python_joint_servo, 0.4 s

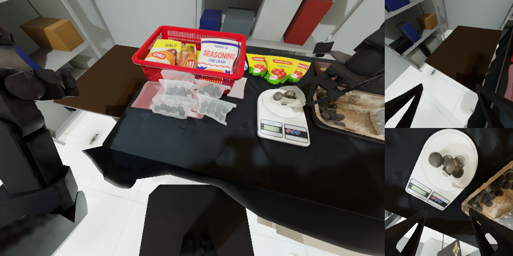R joints -104 71 108 -116 -94 -21 83, 468 -338 127, 1 0 -100, 39 -92 0, 80. L joints 11 -27 19 127 10 6 -89, 497 421 147, 75 38 -54, 34 -92 -18, 99. Torso joints 140. Base. Camera 217 25 380, 51 0 -86, 1 -100 0
right.servo_j([-1.808, 1.230, 1.882, -2.018, -1.647, -0.371, 1.441])
right.gripper.move(0.080)
left.servo_j([0.197, -0.476, 0.324, 2.213, 0.176, 0.110, -1.551])
left.gripper.move(0.099)
torso.move(0.140)
base.move(0.000, 0.000, 0.000)

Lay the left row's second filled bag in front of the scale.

right.servo_j([-1.833, 1.073, 1.946, -2.074, -1.713, -0.413, 1.368])
right.gripper.move(0.082)
